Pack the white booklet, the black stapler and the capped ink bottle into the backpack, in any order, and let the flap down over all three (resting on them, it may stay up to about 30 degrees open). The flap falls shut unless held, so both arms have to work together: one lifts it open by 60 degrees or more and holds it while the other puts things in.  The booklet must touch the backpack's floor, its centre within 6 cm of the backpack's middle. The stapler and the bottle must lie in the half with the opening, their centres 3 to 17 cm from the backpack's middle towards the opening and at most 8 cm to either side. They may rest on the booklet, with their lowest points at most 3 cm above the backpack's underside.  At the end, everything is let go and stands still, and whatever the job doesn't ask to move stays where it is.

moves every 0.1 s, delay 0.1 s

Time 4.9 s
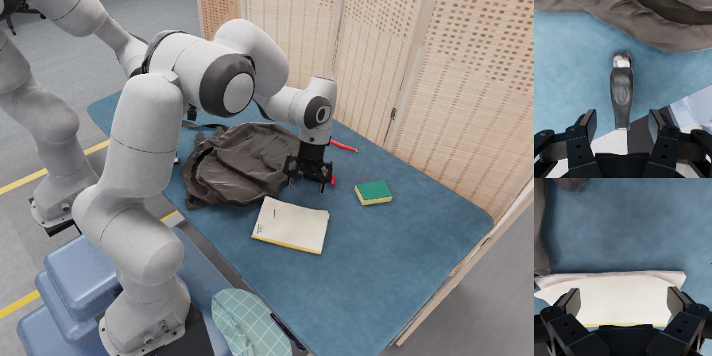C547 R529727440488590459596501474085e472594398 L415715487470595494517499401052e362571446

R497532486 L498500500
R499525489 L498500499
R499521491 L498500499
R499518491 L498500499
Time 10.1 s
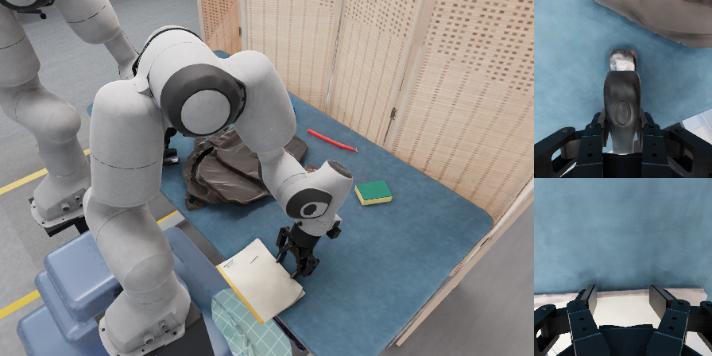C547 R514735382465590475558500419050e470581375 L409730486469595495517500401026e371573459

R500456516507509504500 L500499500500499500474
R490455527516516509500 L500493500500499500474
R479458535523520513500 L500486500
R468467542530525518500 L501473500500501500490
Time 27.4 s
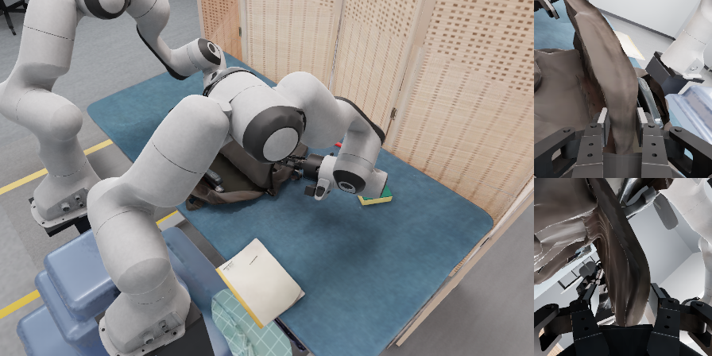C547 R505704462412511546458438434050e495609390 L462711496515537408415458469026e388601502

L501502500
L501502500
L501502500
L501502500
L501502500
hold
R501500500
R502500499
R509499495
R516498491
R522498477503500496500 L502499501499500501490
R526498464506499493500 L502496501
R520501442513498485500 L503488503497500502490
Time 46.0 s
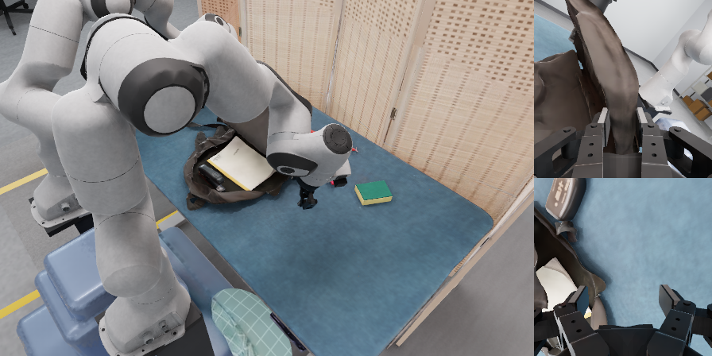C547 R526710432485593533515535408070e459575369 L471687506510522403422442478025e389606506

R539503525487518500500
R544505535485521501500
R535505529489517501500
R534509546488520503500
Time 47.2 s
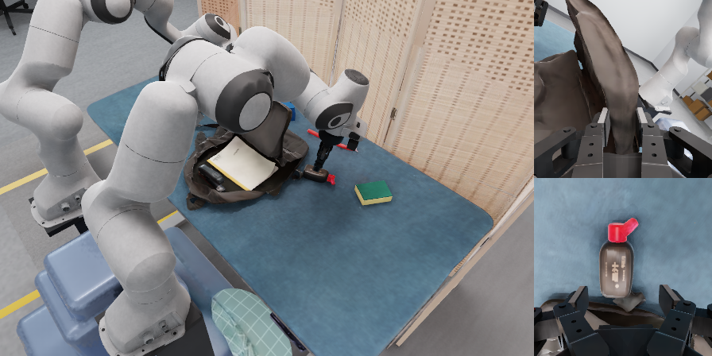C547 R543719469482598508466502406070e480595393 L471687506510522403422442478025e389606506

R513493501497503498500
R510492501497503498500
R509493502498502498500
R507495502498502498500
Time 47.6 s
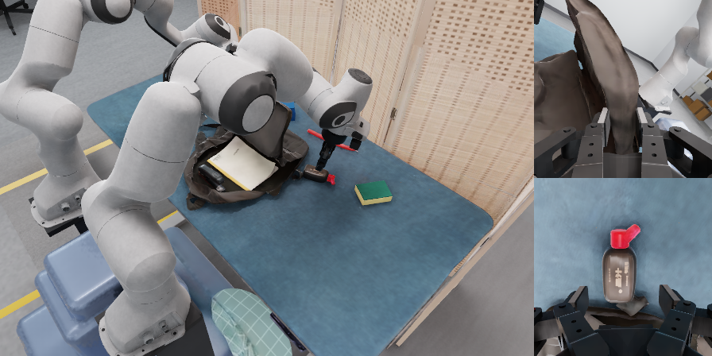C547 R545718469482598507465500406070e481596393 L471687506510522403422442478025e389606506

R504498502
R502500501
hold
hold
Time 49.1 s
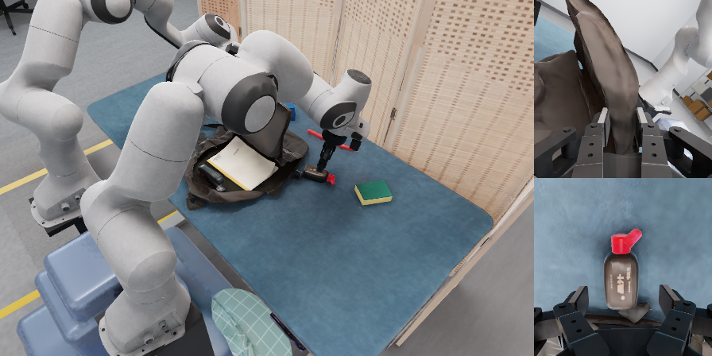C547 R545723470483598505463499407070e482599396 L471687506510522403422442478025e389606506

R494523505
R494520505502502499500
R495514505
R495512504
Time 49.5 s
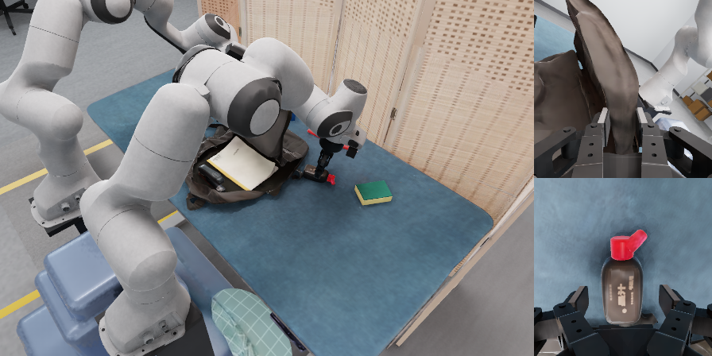C547 R544730470483598505462498407070e483602398 L471687506510522403422442478025e389606506

R495510503
R495510503
R495510503
R495509503
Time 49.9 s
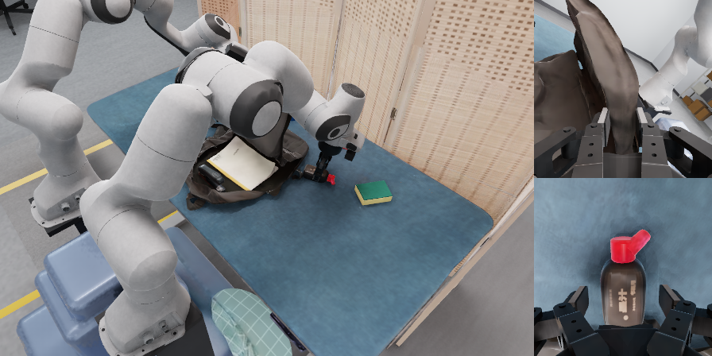C547 R544732470483598505462498407070e484604398 L471687506510522403422442478025e389606506

R495509503
R495509503
R496507503
R496505503
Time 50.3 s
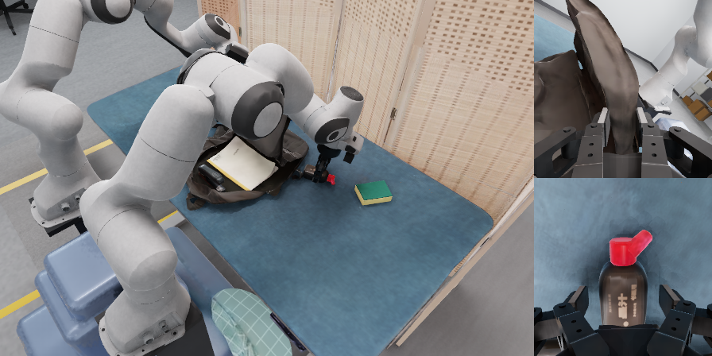C547 R544735470483598505462498407070e485604399 L471687506510522403422442478025e389606506

R496503503
R496503503
R496503503
R495503503
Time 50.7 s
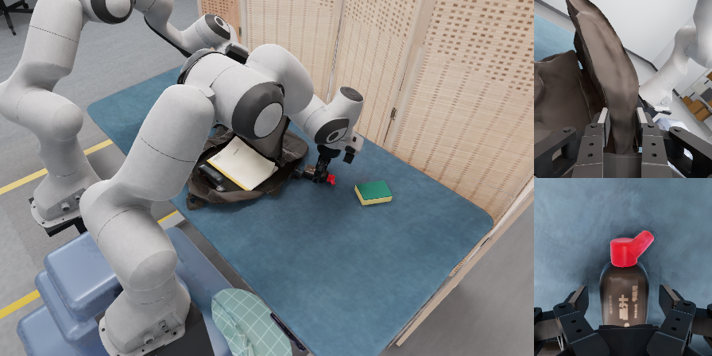C547 R544735471484599506462499407070e485605399 L470687506510522403422441478025e389606506

R494503502
R494502501
R495502500
R496501500 L502498500
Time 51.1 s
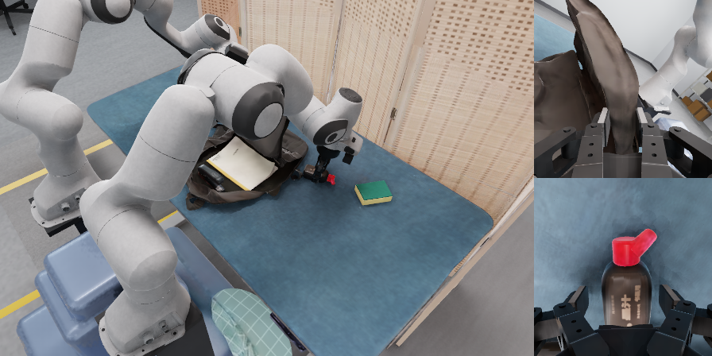C547 R543735471484598507461500408070e485605399 L470687506510522403422441478025e389606506

R497500500 L502498500
R498500499 L502498500
L502498500
L502498500
R499499499499500500460 L502498500
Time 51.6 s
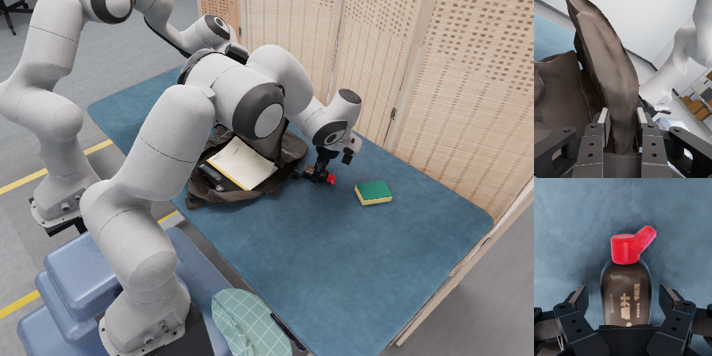C547 R543736471484598507461500408070e485605399 L470687506510522403422442479025e389606506

R499499499499500500460 L502498500
R499499499499500500460 L502498500
R499499499499500500460 L502498500
R499499499499500500460 L502499500
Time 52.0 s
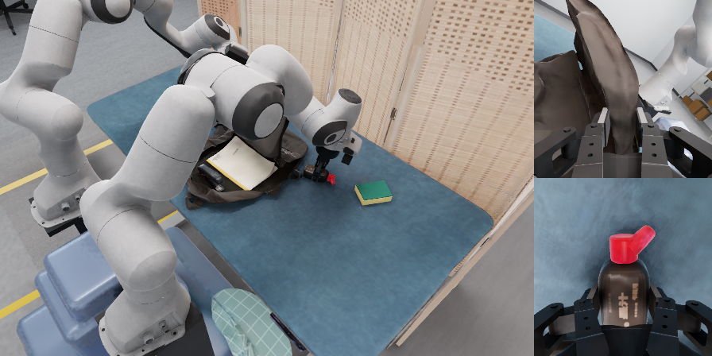C547 R543736471484598507461500408044e485605399 L470687506510522403422442478025e389606506

R499500499499500500460 L502499500
R499500499499500500460
hold
hold
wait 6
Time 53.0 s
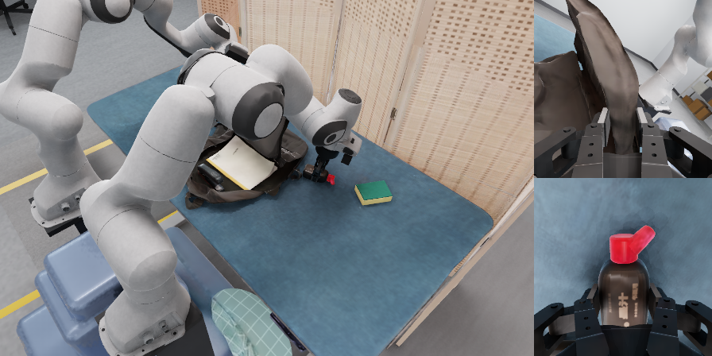C547 R542736471483598507460500408044e485604399 L470687506510522403422442478025e389606506

R501494500
R500489501
R499476498500501499490
R498465496500503499490
R494457482500512500490 L501503499
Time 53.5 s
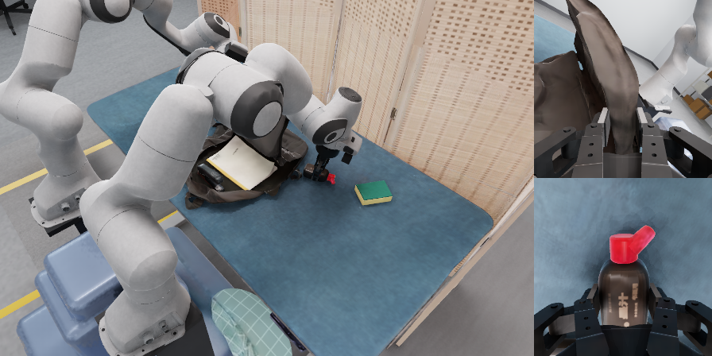C547 R543733471484598507459500409044e483602398 L470686506510523403421443478025e389605506

R489452469500521500490 L501505498
R484455449501534500490 L501507498
R483459433502543500490 L500507498
R478465424503550499490 L500507499
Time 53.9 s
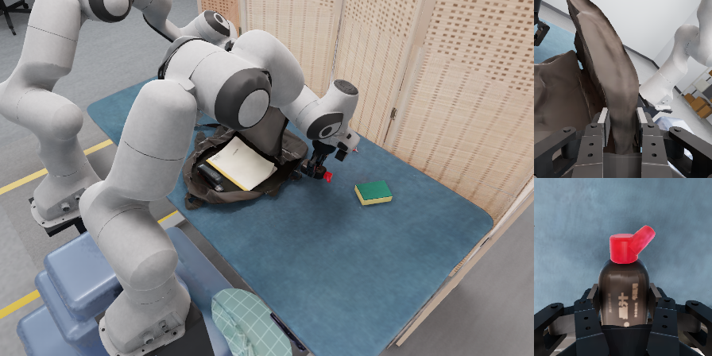C547 R538723462486599509436498423044e476592392 L470685506510524403421443478025e389605505

R473469421503553499490 L500507499
R460474432503555499490 L500507499
R450477444503555499490 L501505500
R438482459503554499490 L501503500
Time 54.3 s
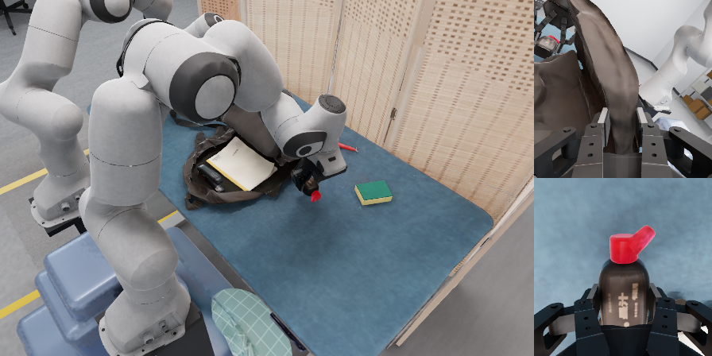C547 R528719440494599513405498468044e463580380 L470687506510522403422441478025e389606506

R432485469503554499490 L502500501
R431487486504548498490 L502499502
R433488499504542498490 L502499502
R438488523503530498490 L502499502
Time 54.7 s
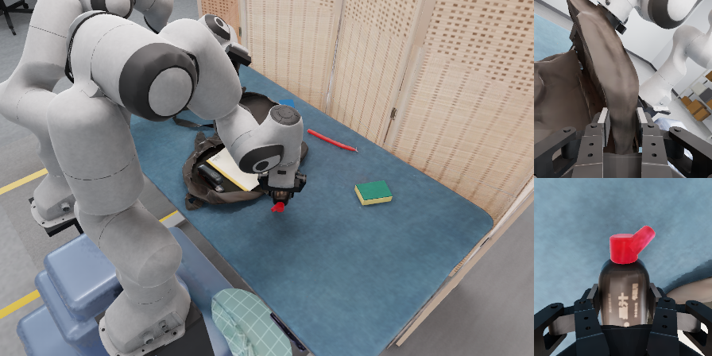C547 R505718434502599514402499518044e450574372 L470687505510522403422441479025e389606506

R442489542503522498490 L502499502
R450491558503514498490 L502499502
R457494566503509498490 L502499502
R465499569502506499490 L501499502
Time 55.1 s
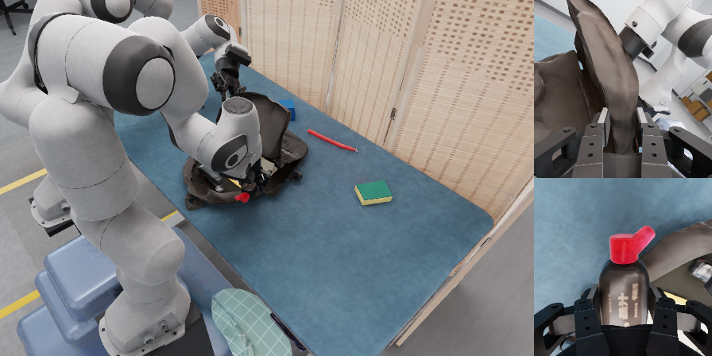C547 R484717445506599514407501536044e444573372 L470687505510522403422441479025e389606506

R472504572502504500490 L501499502
R479511573
R483517572
R491524563
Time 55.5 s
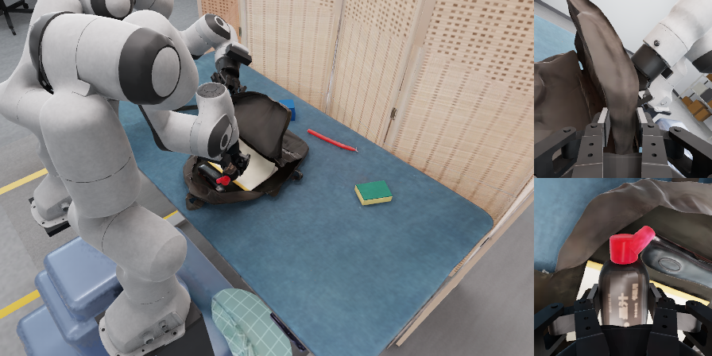C547 R471718462508598516408501538044e445575379 L471687506510522403422442478025e389606506

R499528554
R509530541
R516530532
R518525525e508521536
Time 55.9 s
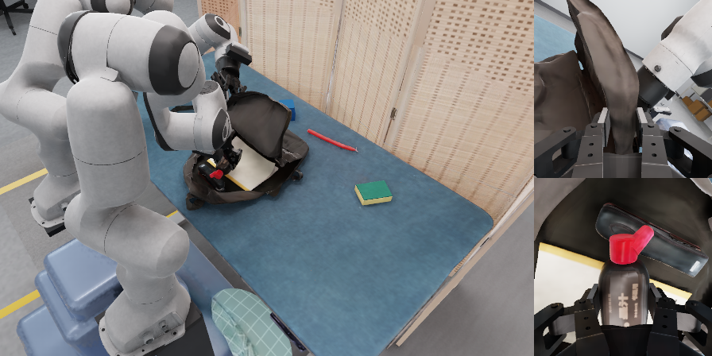C547 R467726472506599515408500538044e448579389 L471687506510522403422442478025e389606506

R517522521e504518531
R514519517
R511517515
R510513513
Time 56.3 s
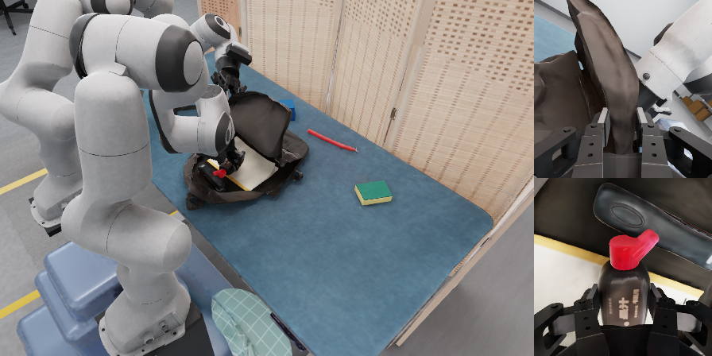C547 R469729474507598516408501539044e448582395 L471687506510522403422442478025e389606506

R510511512
R511510512
R511509512
R511509512
R511509512
R511509512
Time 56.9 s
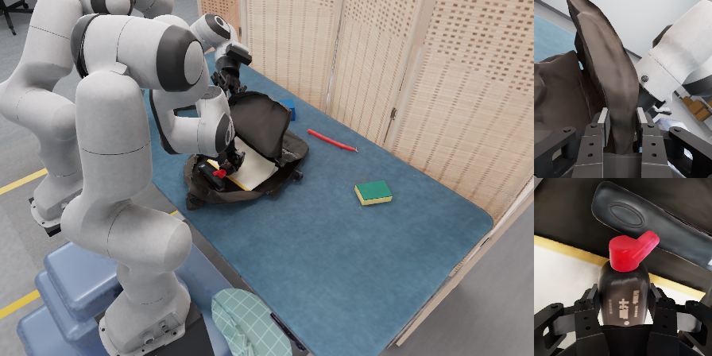C547 R469730474507599516408501539044e448583396 L471687506510522403422442478025e389606506

R510509511
R508508509
R508507507
R507506507
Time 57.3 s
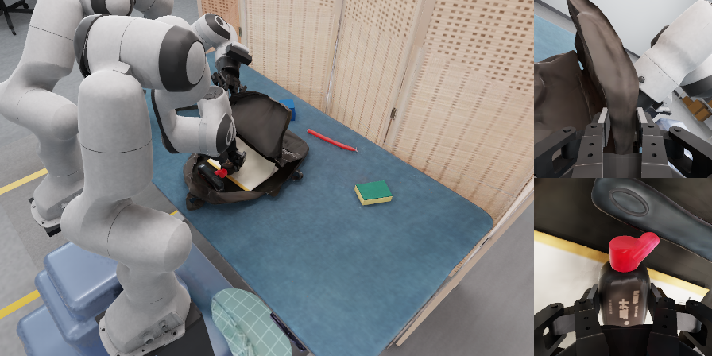C547 R470731475507598516408500539044e449583397 L471687506510522403422442478025e389606506

R507505506
R506504506
R506504505
R506504505
R507503505
R507502506
R507501506502500499490
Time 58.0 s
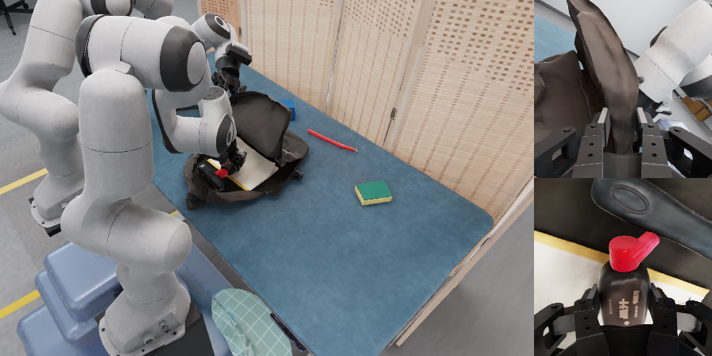C547 R470731476507598516408500539044e449584398 L471687506511522403422442478025e389606506

R507500506504500498490
R507500505508500496490
R506500504511500495490
R504500501513500494490
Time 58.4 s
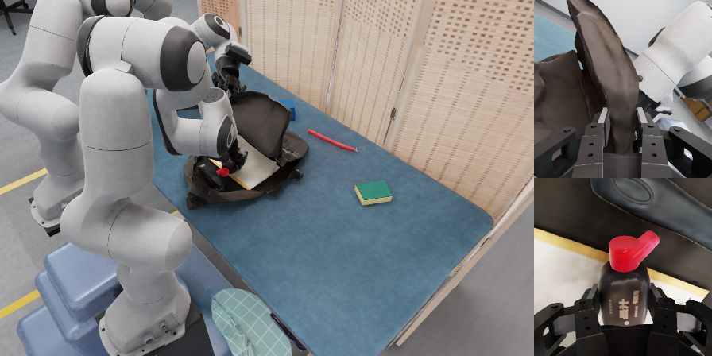C547 R472732478509597523408500539044e448585400 L471687506511522403422442478025e389606506

R502500498513500494490
R501499498511500496490
R500498498508501497490
R500497498505501499490
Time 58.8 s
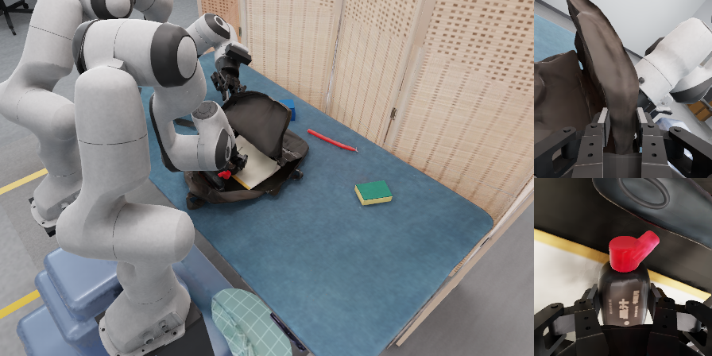C547 R472733478515593534407501538044e444587404 L471687506511522403422442478025e389606506

R500496499503501500490
R500496499
R500495499
R500495499
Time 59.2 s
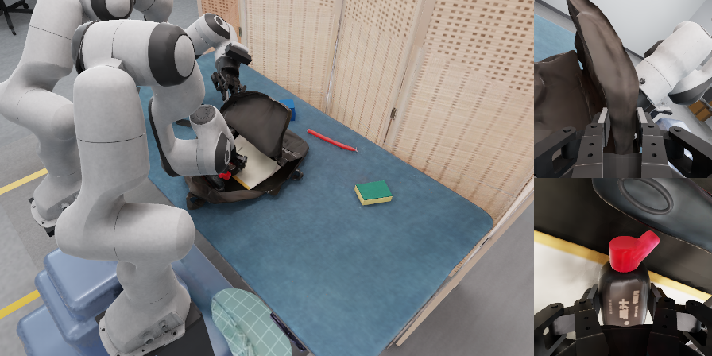C547 R472733478515592535407501538044e443588405 L471687506511522403422442478025e389606506

R500495499
R500496499
R499496499
R499496499
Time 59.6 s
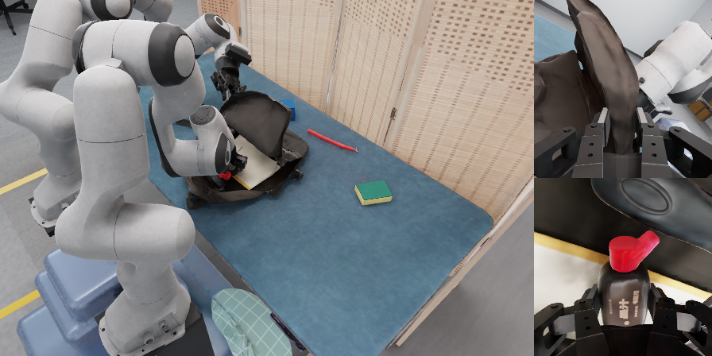C547 R472733478515592536408500539044e443588405 L471687506511522403422442478025e389606506

R499496499
R500496500
R500496500
R500496499
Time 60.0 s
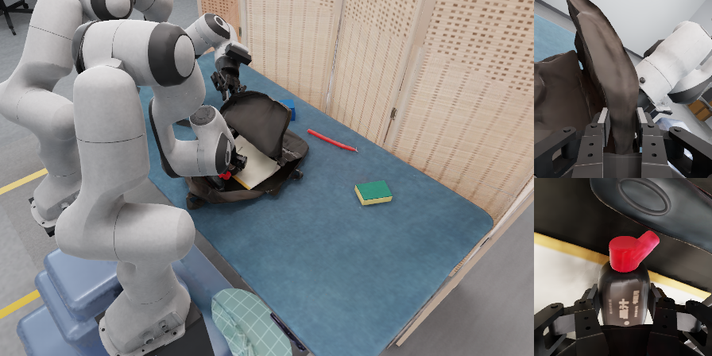C547 R472733478515592536408500539044e443588404 L471687506511522403422442478025e389606506

R500497499
R500499498
hold
hold
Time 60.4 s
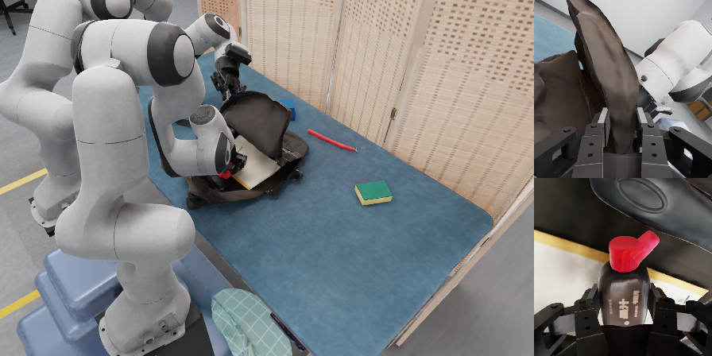C547 R472732478515592537408499539044e443587404 L471687506511522403422442478025e389606506

hold
hold
hold
R500501501499500500522
R500501501499500500522
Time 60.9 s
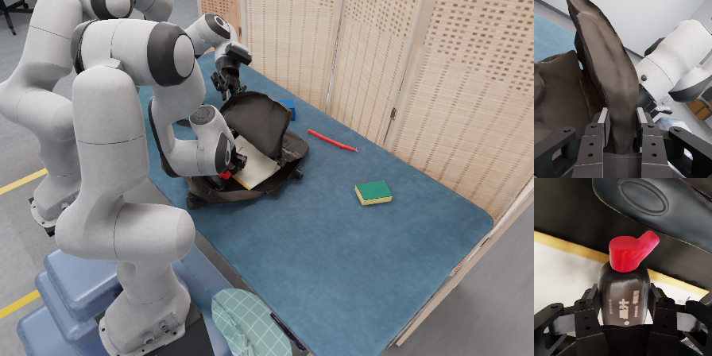C547 R472732478515592536408500539044e443587404 L471687506511523403422442478025e389606506

R500500502500500500522
R500500502500500500515
R500500502
hold
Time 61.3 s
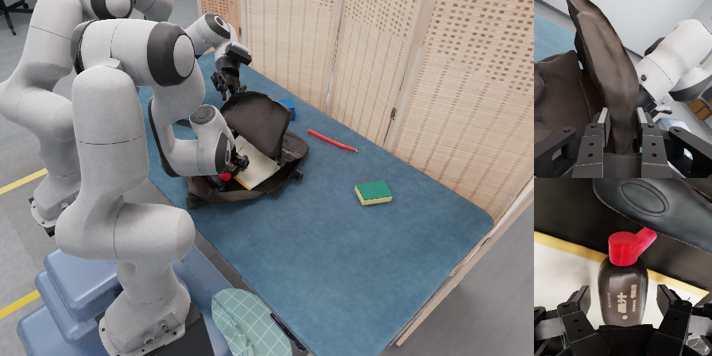C547 R472732478515592536408500539066e443587403 L471687506511523403422442478025e389606506

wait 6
R500500500
R500499499
R499490496
R497482493
R499469482498500500500
R500459470497500501500
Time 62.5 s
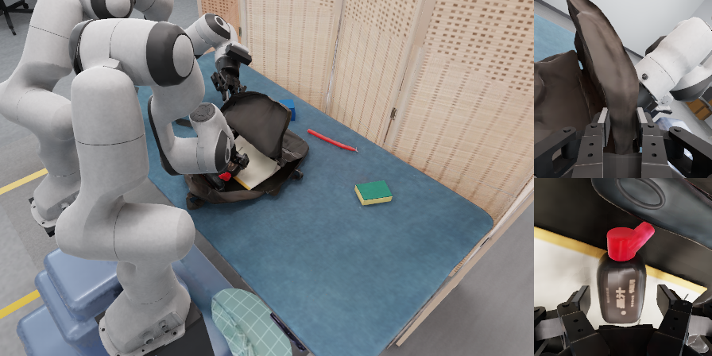C547 R472729478515592535408500539066e443584399 L471687506510523403422442478025e389606506

R508455450493500503500
R515454434489499505500
R528459420486495506500e499466409
R538462412485492506500
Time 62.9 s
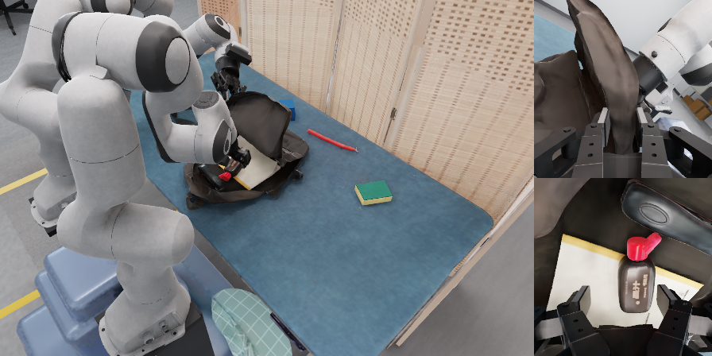C547 R477719465511596525408500539066e444577383 L471687506510523403422442478025e389606506

R544468412488484504500
R545474416491478503500
R547479421494472502500e497494439 L499500499
R549482424495468502500e501497446 L499500499500500499490
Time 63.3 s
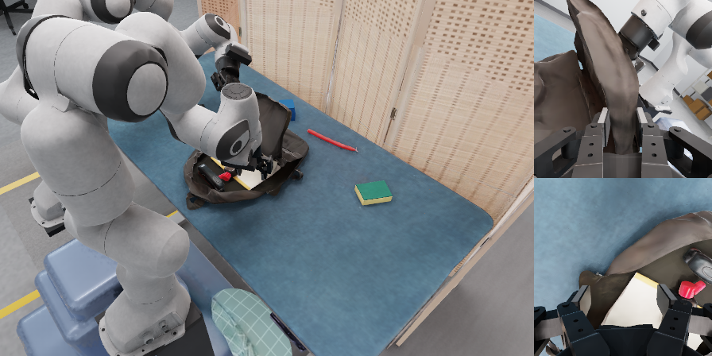C547 R494709440505599513402502520066e443571362 L471687506510523403422442478025e389606506

R546485431496468502500 L495501495504499495490
R542486438497468502500 L491503491508499491490
R530489457498475501500 L484505485515499484490
R523491470499480501500 L479507480520498479490
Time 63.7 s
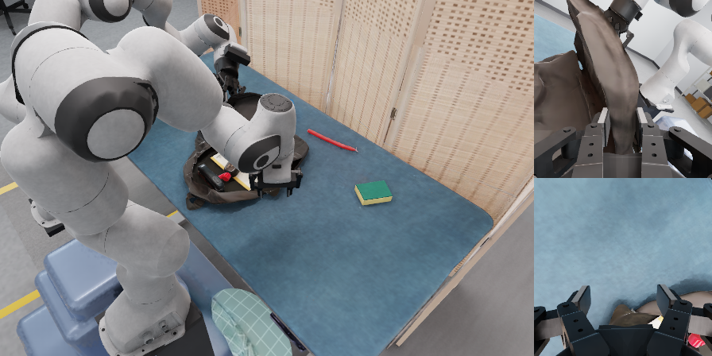C547 R509705420499600509401500490066e443571351 L469688504512526404419446476025e387601503

R511495485499488500500 L475509476525498474490
R504498494499493500500 L473511475527497472490
R500500499500496500500 L473513475528497471490
L474513476527496471490
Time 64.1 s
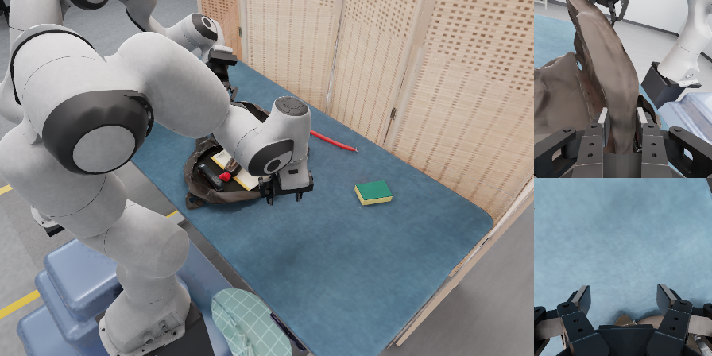C547 R513703416499600508402500481066e443571348 L462692497520544412409474466025e381588491

R498501501 L475515477527495471490
R498501501 L476516478526495472490
R498501501 L478517479526496472490
R498501501 L479517480526496472490
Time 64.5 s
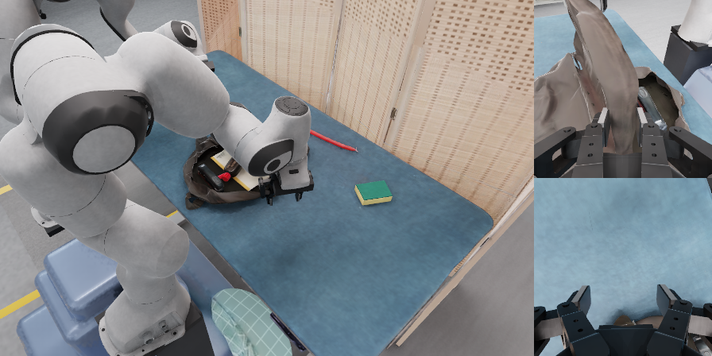C547 R513703416499600508402500479066e443571348 L455698490536557426408509462025e373578476

L482517483525496473490
L484516485523496475490
L489511490518497481490
L494507495514498485490
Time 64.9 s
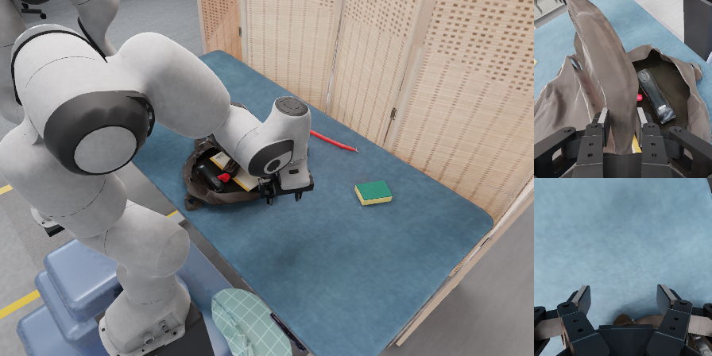C547 R512703416498600509402500479066e443571348 L449705483552561440414538465025e369573465

L500501500510498490490
L506497504507498493490
L508496506505498495490
L509495507504498496490
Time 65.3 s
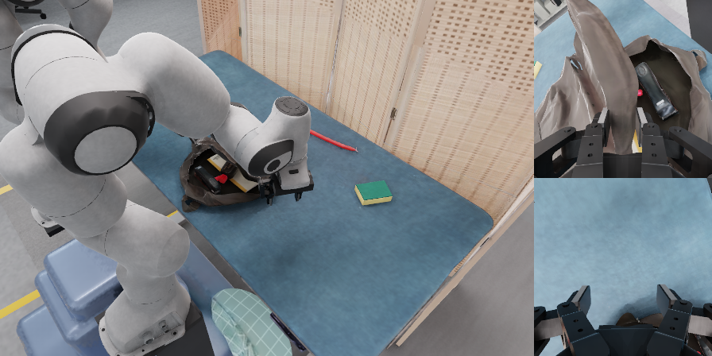C547 R512703416498600509402500479066e443571348 L447706482555561443417545467025e367573462

L509496507504498497490
L509496507504498497490
L509495507503498497490
L509495507502498498490
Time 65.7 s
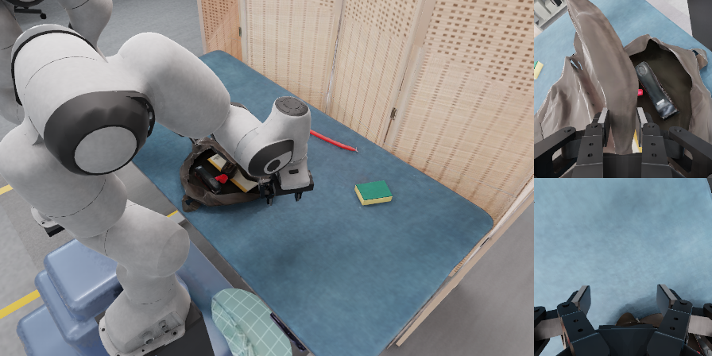C547 R512703416498600509402500479066e443571348 L447706482556561445418547468025e367572461

L507496506
L505498505
L503499505
L502500504
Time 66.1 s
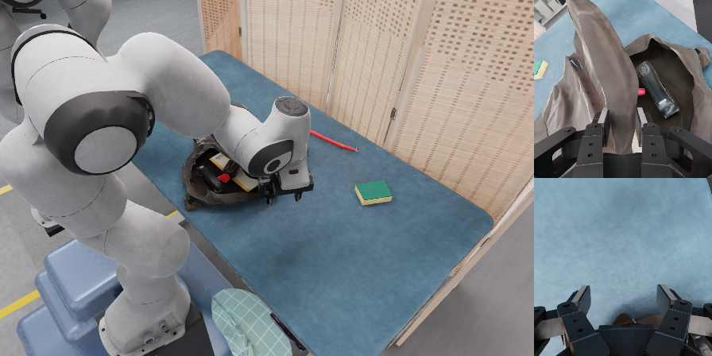C547 R512703416498600509402500479066e443571348 L449705482557562446418548468025e367572460

L502500504
L502500504
L502501503
L501501502
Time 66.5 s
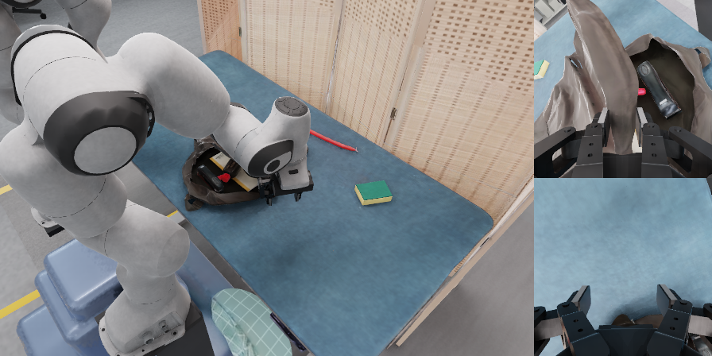C547 R512703416498600509402500479066e443571348 L449704483558562447419548468025e367572460

L500502501
L500502500
L500502500
L500502500
L500502500
L500502500
L500502500
L500502500
hold
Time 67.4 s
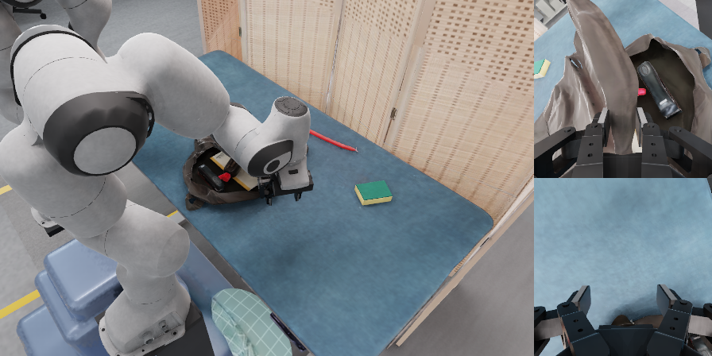C547 R512703416498600509402500479066e443571348 L449705484558561446419548467025e367572460

hold
hold
hold
hold
